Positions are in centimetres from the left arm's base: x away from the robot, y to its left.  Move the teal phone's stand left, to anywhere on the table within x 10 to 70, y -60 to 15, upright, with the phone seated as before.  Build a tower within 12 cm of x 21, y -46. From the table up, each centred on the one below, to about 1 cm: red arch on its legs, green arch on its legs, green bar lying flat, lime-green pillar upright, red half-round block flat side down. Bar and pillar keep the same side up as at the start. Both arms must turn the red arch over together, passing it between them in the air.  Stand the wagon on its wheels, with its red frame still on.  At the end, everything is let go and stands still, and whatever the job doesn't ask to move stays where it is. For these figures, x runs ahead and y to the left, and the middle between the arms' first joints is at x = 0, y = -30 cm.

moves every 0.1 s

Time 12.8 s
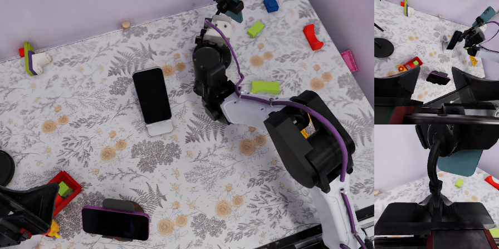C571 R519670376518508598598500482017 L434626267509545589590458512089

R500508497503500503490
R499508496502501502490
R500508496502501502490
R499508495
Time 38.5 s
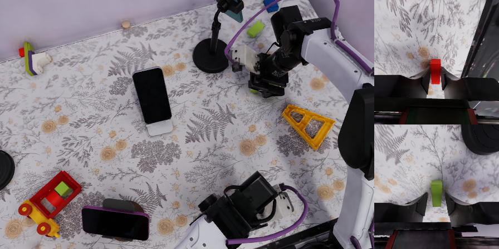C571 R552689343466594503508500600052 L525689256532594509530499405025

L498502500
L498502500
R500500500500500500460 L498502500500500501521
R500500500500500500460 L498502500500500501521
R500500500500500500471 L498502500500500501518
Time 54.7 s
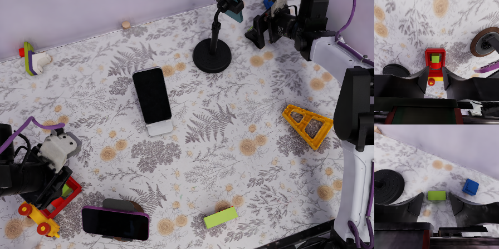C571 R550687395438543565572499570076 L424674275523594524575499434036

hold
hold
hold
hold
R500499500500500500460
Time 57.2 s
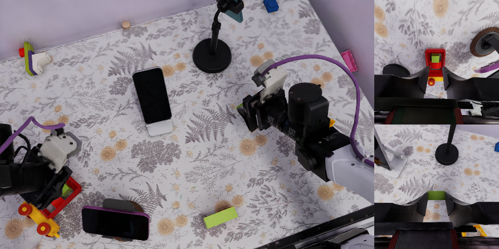C571 R534670322449548571581501558050 L424674275523594524575499434036

R485477436505514502490
R488483434502515502490
R492489432500516501490
R496493433499517500490
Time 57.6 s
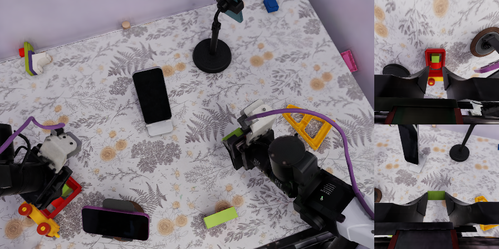C571 R524664302449544574583500556050 L424674275523594524575499434036

R499496433499518499490
R502498434499519498490
R505497436500521498490
R505494440502522499490
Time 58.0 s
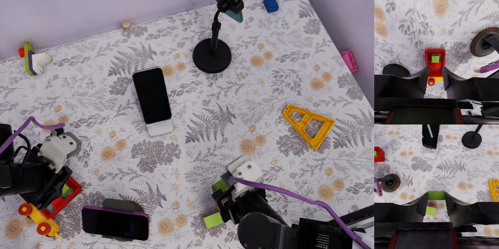C571 R516663272453549574584500554050 L424674275523594524575499434036

R504492444503523501490
R510509465504522501490
R516522485505521502490
R520517506506518503490
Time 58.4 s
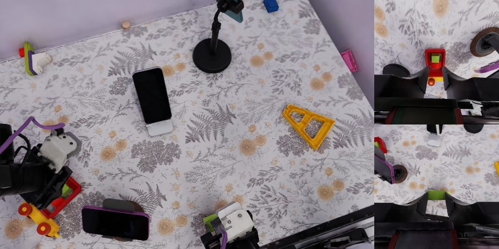C571 R514668256464551578590498543050 L424674275523594524575499434036

R515504511506513504490
R511496510506507503490
R509495509506505501490
R509495508506503500490
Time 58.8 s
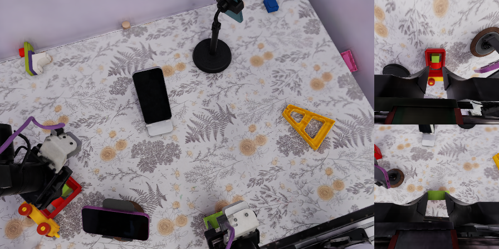C571 R515669257467550580593502537050 L424674275523594524575499434036

R509496508506503499490
R508496507506502499490
R506497505504501499490
R503498503
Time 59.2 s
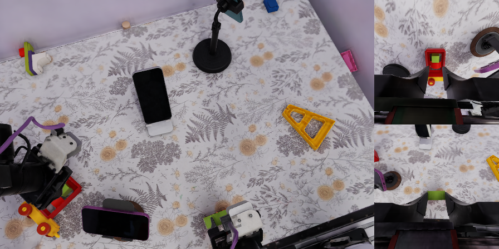C571 R518668259470546584594499534050 L424674275523594524575499434036

R501498501
hold
hold
hold
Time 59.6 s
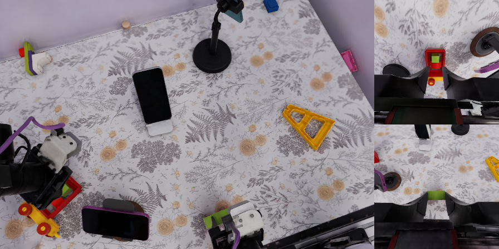C571 R518668259470545584594499534050 L424674274523594524575499434036

hold
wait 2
R500509500500500501490 L501510502
R500516501 L502519503502500499500
R499516501 L502520504
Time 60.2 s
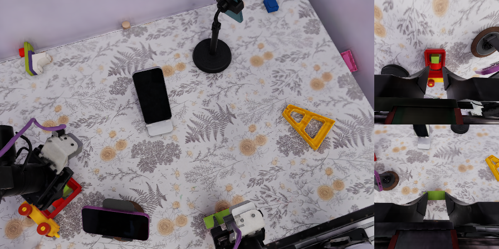C571 R519670259470545584594499534050 L424677274523594523575498434036

R496516500 L502518505
R493516499500500503490 L502512509504500498500
R494516499 L502509509504500498500
R495512500 L502510507503500498500
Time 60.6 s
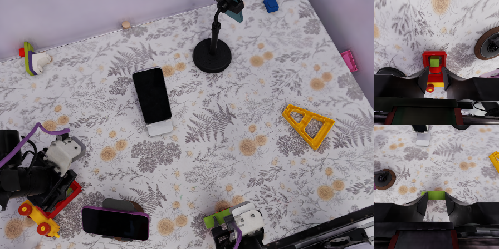C571 R519675259470545584594499534050 L424681274523594524575499434036

R494505499 L503511506
R494502499 L503511505
R496502500 L503511504
R496502500 L503510505
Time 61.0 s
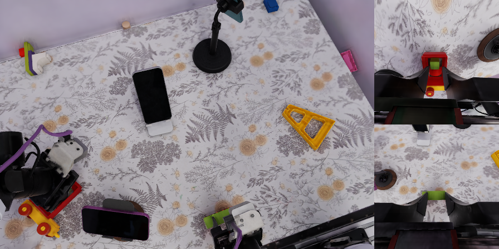C571 R519675259469545584594501534050 L424684274523594524575499434036

R497502500 L503510505
R497502500 L503508505
R498501500 L503505504
L503503504
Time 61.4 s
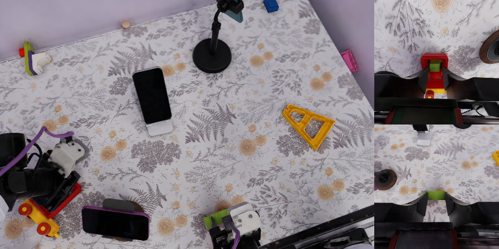C571 R518676259469544584594501534050 L424686274523594524575499434036

L503501504
L503501503
L503501503
L503501503
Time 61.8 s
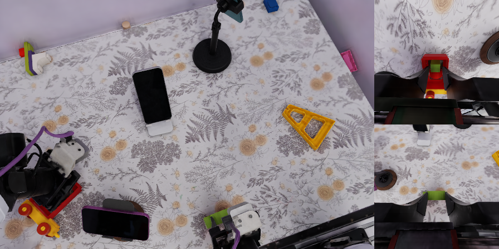C571 R518675259469544584594501534050 L424686275523594525575500434036

L503501502
L502501501
hold
hold
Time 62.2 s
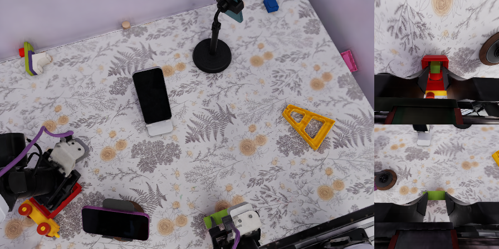C571 R518676259469544584594501534050 L425686275525593526575499434036

hold
hold
R500500500500499500522 L500500500500500500475
R500500500500499500522 L500500500500500500475
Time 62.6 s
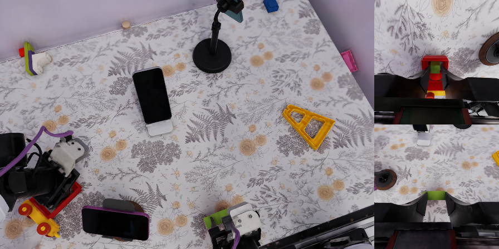C571 R518675259469544584594501534060 L425686275525593526575499434027

R500500500500500500519 L500500500500500500482
L500500499500500500488
L500500500500500501488
L500500500500500501488
hold
R500485500 L500483500
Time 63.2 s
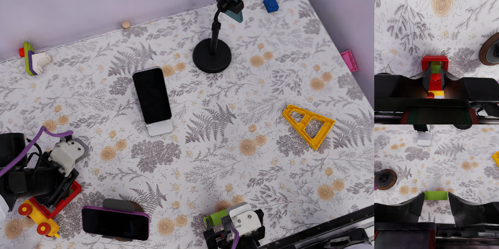C571 R518675259469544584594500535071 L425686275525593526575499434024

R501470500 L500467499
R511456508498502501500 L501446499
R523447516496504501500 L502426502
R545458529494507499500 L520418502
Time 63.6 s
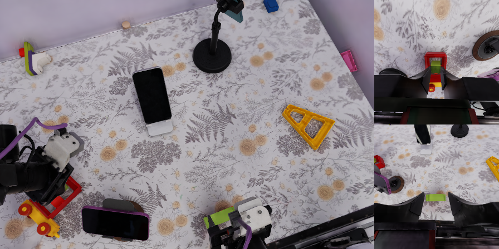C571 R520662262469543585595506532071 L425676277525593526575498434024

R560474538491509494500 L539421496
R568488539489508491500 L561434488
R569497537488506489500 L571444484497500501490
R567503533486503488500 L572454482497497502490
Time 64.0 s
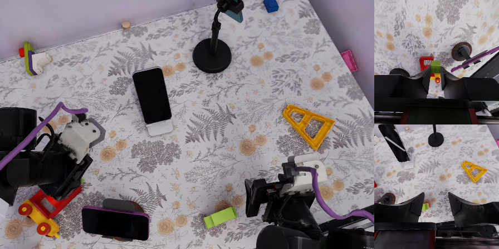C571 R541652277484548586599510513071 L444659277527593525572497431024

R562504532485501488500 L570458482498495503490
R556503531485498490500 L571464480500493504490
R549500530485495492500 L571468479501493504490
R541493532486493496500 L571474479502492504490
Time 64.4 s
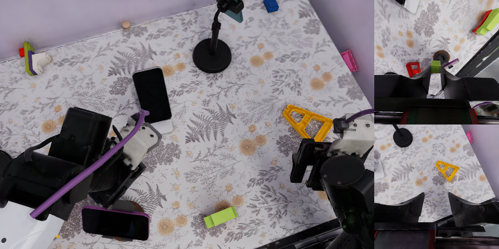C571 R567653288505561579600501493071 L469652270526594521571496430024

R535484538489491500500 L570479480502492503490
R532480542492491503500 L570486483502492503490
R532480545494491503500 L571493484502492504490
R526480542497491504500 L572501486502492504490
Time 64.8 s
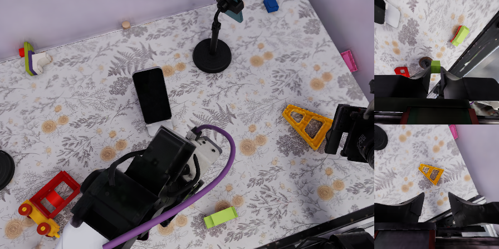C571 R585651298513573567599497484071 L494650263525595520572496430024

R520479539500491503500 L572504487503492503490
R507480527504490503500 L568514491503492503490
R498483519506490503500 L564523494504492502490
R491487512506491504500 L545531500505493502490
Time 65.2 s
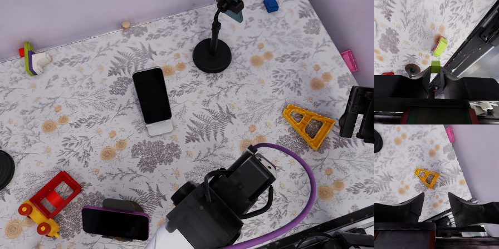C571 R590650304511576564599497487071 L515658256521596517573497432024

R491488511506493504500 L530533505506494500490
R492488511506494504500 L515518509508495499490
R493488510506495504500 L506506511508496499490
R494489510506496503500 L505497511508497499490
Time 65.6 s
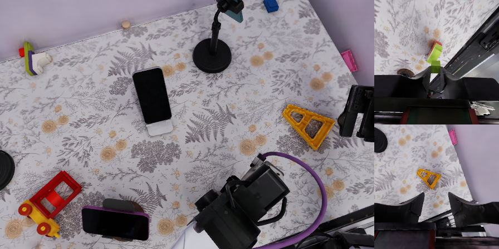C571 R589648305508575566600499490071 L520666255520596519575497434024

R495492508504497502500 L504494510507498499490
R497495505503498501500 L502495508506499500490
R498497502 L501495507506499501490
L500495506505499501490
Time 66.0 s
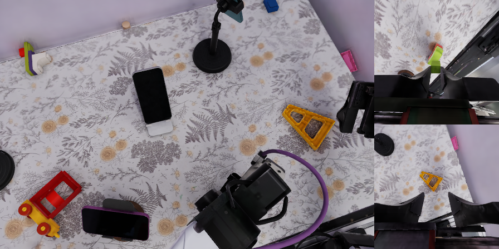C571 R588646307505572569600500493071 L520666257520595522576499435024

L500496504504499501490
L501496502
L501496500
R501501499 L502496499
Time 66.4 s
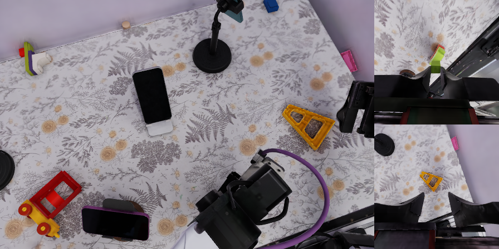C571 R588646307505572569600500493071 L520666258518595525577502436024

L502496499
L502496500
L501497500
L501496500
L501497500
L501497500
L501497500
L501497500
L501497500
L501497500
L501497500
L501497500
L500498500
hold
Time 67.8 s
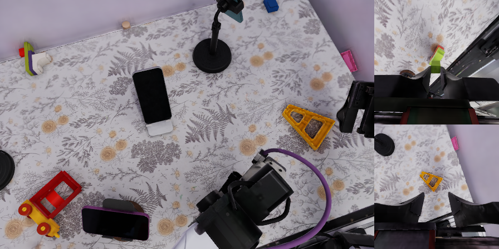C571 R588646307505572569600500493071 L521665258519595525577502436024

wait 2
L500504499500501497490
L500508500501501495490
L500511500502501494490
L501514500501501496490
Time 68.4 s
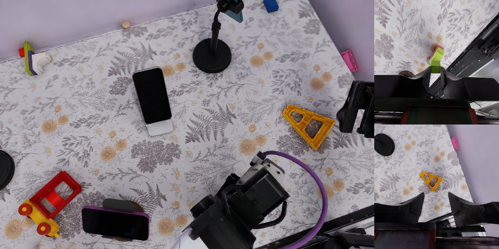C571 R588646307505572569600500493071 L520665258522594527576500436024

L503516501501501497490
L503517502
L500519500
L499515500
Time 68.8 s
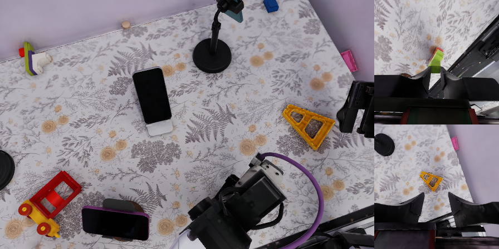C571 R588646307505572569600500493071 L521668258524593528576499435024

L499512500
L499509499
L499509499
L498509498
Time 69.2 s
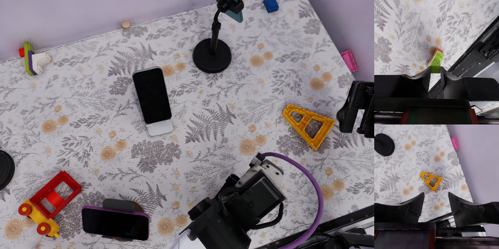C571 R588646307505572569600500493071 L522668259525593528576499435024

L497509498
L497509498
L498506499
L499502501
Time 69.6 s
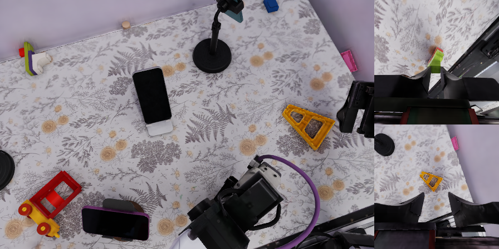C571 R588646307505572569600500493071 L521671258524593527576499435024

L500500501
hold
hold
hold
L499500501500500500522
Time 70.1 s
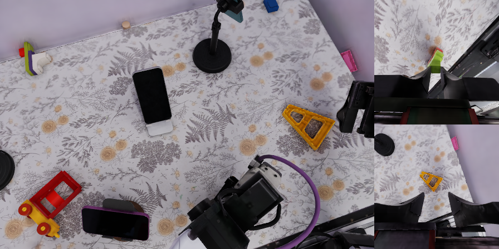C571 R588646307505572569600500493071 L521671258525593527576499435025

L499500501500500500522
L499500501500500500519
hold
hold
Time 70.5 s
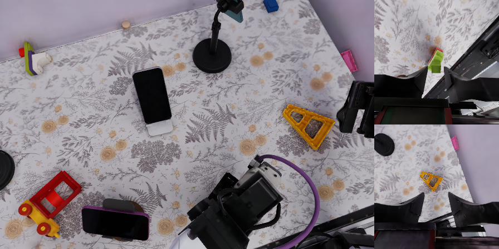C571 R588646307505572569600500493071 L521671258525593527576499435045

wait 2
L500484500
L500469500
L491451501500496500500
L482439503500492500500
L454455503498481503500
